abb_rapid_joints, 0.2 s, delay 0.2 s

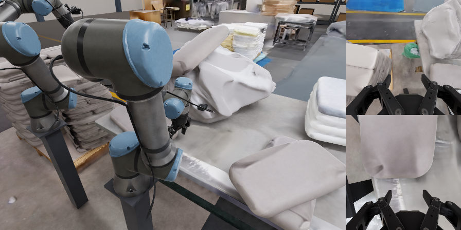R joints -73 -74 -149 -44 96 -61, 301 -368 48, 3 14 -99, 98 -22 0, 88. L joints -47 -58 -109 -87 70 44, 389 408 402, 44 -9 -89, -8 -100 6, 87. Camera -343 -806 685, 68 49 -54, 58 -82 -1
T_ROB_R: MoveAbsJ [-73.5,-74.4,-149.2,-43.9,96.3,-61.0], vmax, fine, tool0;
T_ROB_R: g_MoveTo 87.6;
T_ROB_L: MoveAbsJ [-46.8,-57.9,-109.5,-86.8,70.4,44.3], vmax, fine, tool0;
T_ROB_L: g_MoveTo 87.5;

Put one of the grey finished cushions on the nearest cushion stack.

T_ROB_L: MoveAbsJ [-50.2,-78.3,-111.6,-93.6,65.0,56.8], vmax, fine, tool0;
